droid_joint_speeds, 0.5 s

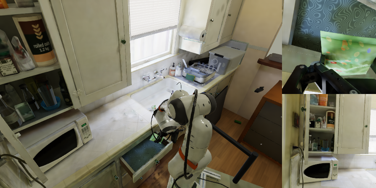R joints -39 1 -10 -159 86 159 -129, 271 -291 -18, 46 0 -89, 2 100 1, 76. Camera 57 515 1028, 33 -74 -58, -91 -41 0

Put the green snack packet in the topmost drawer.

[0.16, 0.72, 0.06, 0.45, 0.44, 0.16, -0.24, 0.14]
